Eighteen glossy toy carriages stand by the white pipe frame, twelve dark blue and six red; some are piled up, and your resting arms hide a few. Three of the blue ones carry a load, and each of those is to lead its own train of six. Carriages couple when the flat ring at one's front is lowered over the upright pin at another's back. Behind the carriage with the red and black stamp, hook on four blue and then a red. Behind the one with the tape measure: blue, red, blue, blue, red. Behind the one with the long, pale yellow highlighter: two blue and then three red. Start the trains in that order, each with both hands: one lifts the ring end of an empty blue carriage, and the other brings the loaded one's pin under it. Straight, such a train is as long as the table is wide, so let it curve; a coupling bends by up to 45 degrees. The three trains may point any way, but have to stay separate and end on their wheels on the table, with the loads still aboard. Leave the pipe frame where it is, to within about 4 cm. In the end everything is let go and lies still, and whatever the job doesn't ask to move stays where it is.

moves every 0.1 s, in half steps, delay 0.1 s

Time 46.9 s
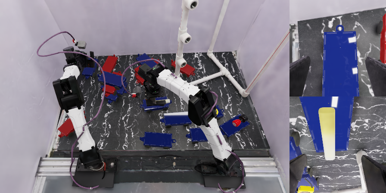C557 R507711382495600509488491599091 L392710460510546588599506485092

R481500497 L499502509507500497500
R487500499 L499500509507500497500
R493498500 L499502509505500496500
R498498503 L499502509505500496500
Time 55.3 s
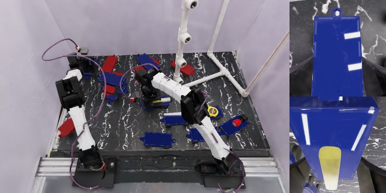C557 R505720381499600500486499599071 L393725460513551585599500485071

R522414469499526497490 L499366509520500506490
R534414451498540496490 L503328499519502507490
R537400443500552500490 L508298491517504506490
R544382431505568503490 L527270462512510508490
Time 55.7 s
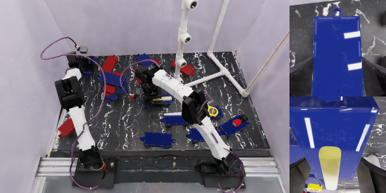C557 R507713378502600498496502600071 L393720460513550585599501485071

R552378419507578504490 L543256437507514507490
R557388411506586502490 L566274397499522509490
R558400409506592502490 L585300372492528509490
R558416414504594500490 L599342350485532509490
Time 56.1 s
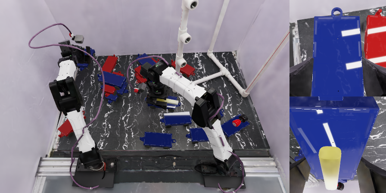C557 R514699367501600499528501596071 L396692452514550585598503482071

R561424416502596501490 L607386333478534508490
R565430425503596502490 L610426321471536508490
R572432432503598502490 L608442317467536507490
R579438439503598502490 L607446315467536510490
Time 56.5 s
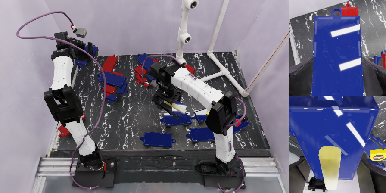C557 R523690355501600499564500577071 L410672432522557579595507469071

R581442445502596501490 L608446313469538511490
R587452454502594501490 L610458307468538513490
R590458460499594502490 L609468304469538516490
R595468471499592502490 L605492304466536519490
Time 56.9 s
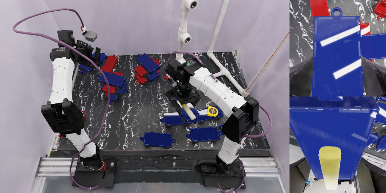C557 R537684349501600500591499542071 L426662409531567567588507453071

R596474481501592503490 L600512303464536522490
R589482498501590503490 L593542310465534525490
R581490511501588503490 L588562319467534529490
R564500534501586503490 L590582342474534526490
